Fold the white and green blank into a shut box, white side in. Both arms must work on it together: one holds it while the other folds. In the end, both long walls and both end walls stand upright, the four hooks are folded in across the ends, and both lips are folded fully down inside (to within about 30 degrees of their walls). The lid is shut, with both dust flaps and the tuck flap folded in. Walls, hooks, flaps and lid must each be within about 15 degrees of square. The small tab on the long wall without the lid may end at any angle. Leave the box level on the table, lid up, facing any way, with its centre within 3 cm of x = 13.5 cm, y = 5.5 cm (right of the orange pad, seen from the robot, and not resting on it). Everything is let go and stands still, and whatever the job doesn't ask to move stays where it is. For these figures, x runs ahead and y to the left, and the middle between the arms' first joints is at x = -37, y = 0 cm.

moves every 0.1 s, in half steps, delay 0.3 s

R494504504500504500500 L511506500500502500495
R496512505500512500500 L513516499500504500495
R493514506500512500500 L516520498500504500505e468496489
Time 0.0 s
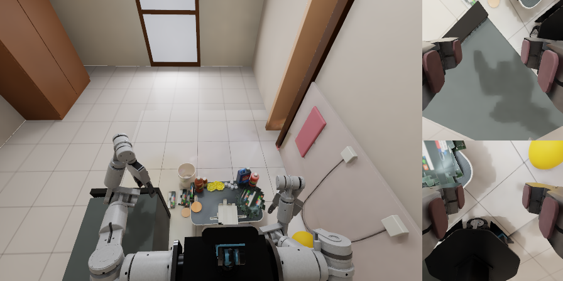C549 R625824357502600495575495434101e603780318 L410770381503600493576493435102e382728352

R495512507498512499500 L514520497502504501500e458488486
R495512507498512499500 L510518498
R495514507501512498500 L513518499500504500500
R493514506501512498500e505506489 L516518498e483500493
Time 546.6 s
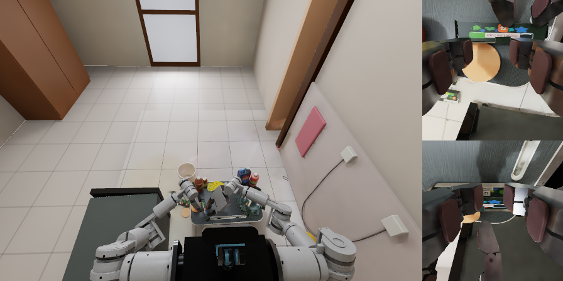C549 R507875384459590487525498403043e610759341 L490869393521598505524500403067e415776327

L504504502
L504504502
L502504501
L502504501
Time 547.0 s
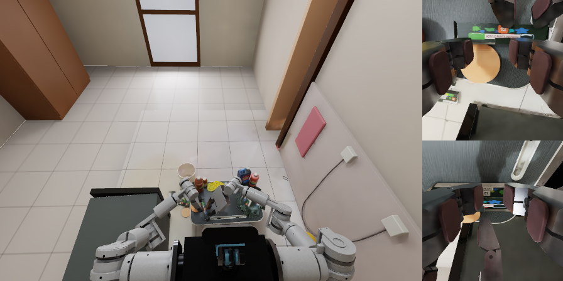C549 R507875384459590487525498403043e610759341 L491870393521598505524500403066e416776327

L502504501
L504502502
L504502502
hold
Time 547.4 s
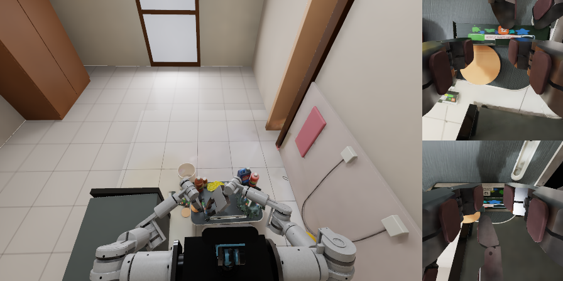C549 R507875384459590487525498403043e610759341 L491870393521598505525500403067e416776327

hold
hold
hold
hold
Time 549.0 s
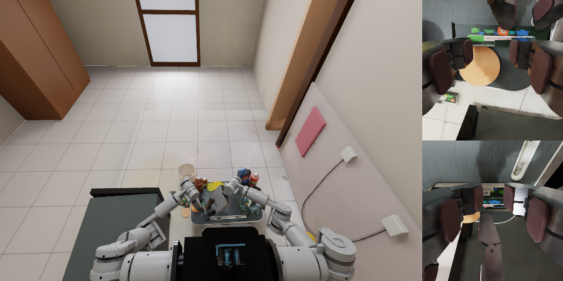C549 R507875384459590487525498403043e610759341 L492871393521598505524500403066e416776327

hold
hold
hold
hold
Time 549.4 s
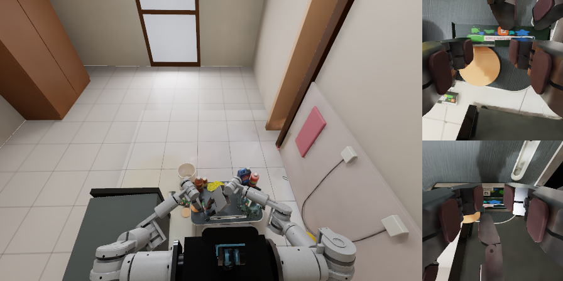C549 R507875384459590487525498403043e610759341 L492871393521598505524500403065e416776327

hold
hold
hold
hold
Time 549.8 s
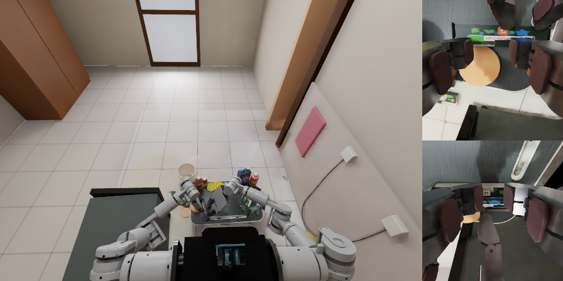C549 R507875384459590487525498403043e610759341 L492871393521598505524500403066e416776327

hold
hold
hold
hold
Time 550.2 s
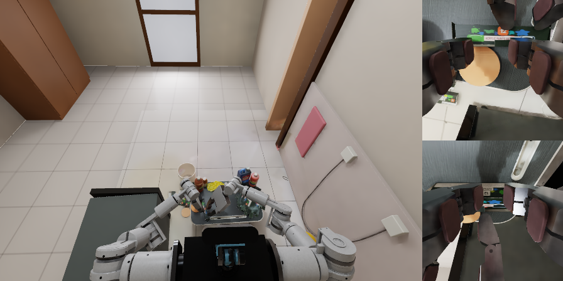C549 R507875384459590487525498403043e610759341 L492871393521598505524500403067e416776327

hold
hold
hold
hold
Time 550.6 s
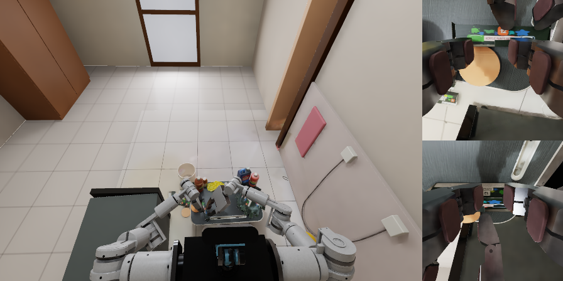C549 R507875384459590487525498403043e610759341 L492871393521598505524500403068e416776327

hold
hold
hold
hold
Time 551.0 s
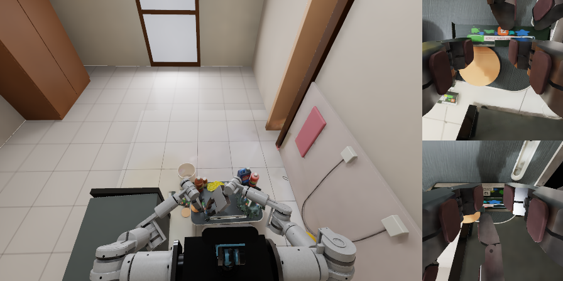C549 R507875384459590487525498403043e610759341 L492871393521598505524500403067e416776327

hold
hold
hold
hold
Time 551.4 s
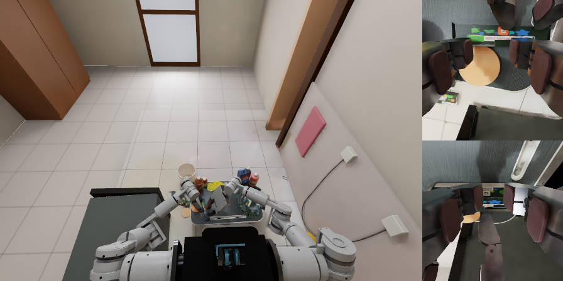C549 R507875384459590487525498403043e610759341 L492871393521598505524500403067e416776327

hold
hold
hold
hold
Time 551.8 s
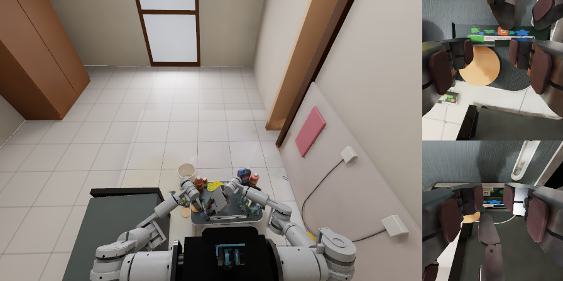C549 R507875384459590487525498403043e610759341 L492871393521598505524500403066e416776327

hold
hold
hold
hold
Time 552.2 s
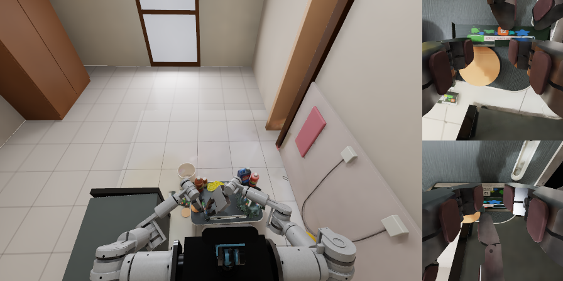C549 R507875384459590487525498403043e610759341 L492871393521598505524500403067e416776327

hold
L500502500
L500504500
L500506500
L500504500
L500504500
L502504501
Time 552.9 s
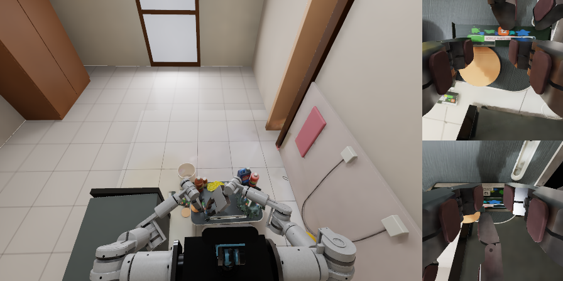C549 R507875384459590487525498403043e610759341 L492872393521598505525500403067e416776327

L500506500
L502504501
L500504500
L500504500
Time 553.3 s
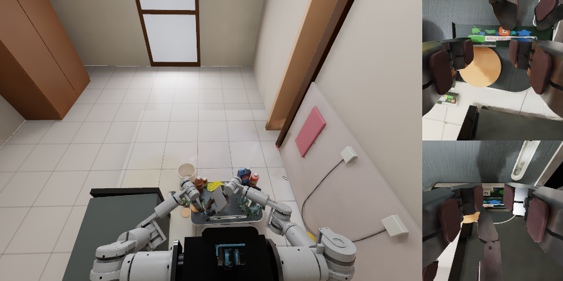C549 R507876384459590487525498403043e610759341 L492872394521598505525500403067e417776327

L500504500
L500504500
L500506500
L502504501
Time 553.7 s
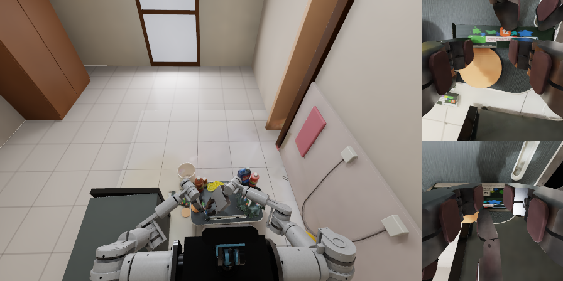C549 R507876384459590487525498403043e610759341 L492873394521598505525500403067e417776327

L500504500
L500504500
L500504500
L500504500
